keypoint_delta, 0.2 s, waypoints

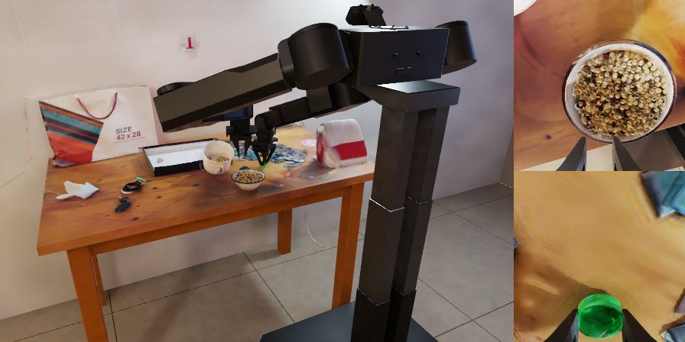R 26 578 1416, -2 100 1, 55 0 83, 27. L -51 474 1233, 0 100 7, 100 0 9, 16. Camera 598, 0 40 92, 100 0 0

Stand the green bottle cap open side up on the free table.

R500500500492500487508500512 L500500499505500502496500501
